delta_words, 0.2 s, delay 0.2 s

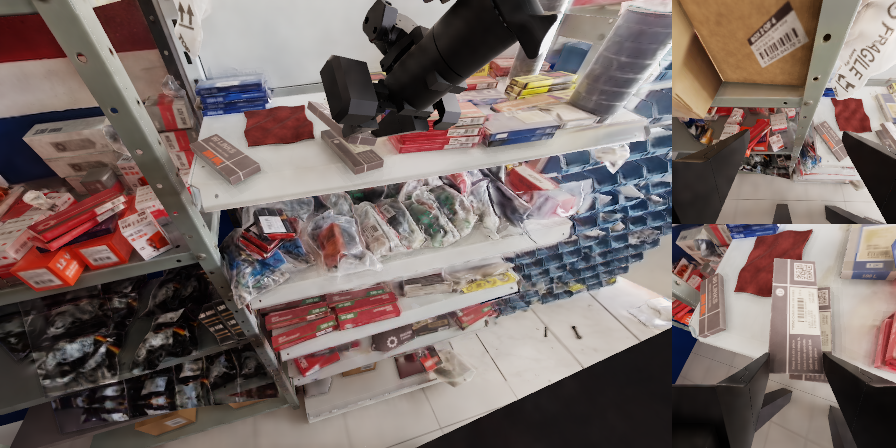R 36 172 346, -51 75 42, 83 28 49, 44. L -297 -60 236, -19 63 75, 97 -1 25, 86. Camera 232, 0 71 70, 100 0 0

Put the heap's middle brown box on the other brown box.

R left 103 near 18 tipaway 9 ccw 9 tipright 11 close 44 L right 0 tipaway 0
